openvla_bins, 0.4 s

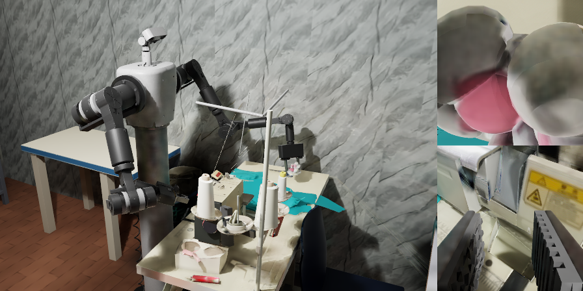R -157 252 1825, 89 31 34, 24 34 -91, 22. L 425 131 2246, 8 100 5, 95 -9 31, 67. Camera 984, 0 -94 -34

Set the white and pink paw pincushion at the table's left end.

100 164 51 131 144 125 65 189 131 175 126 51 93 85
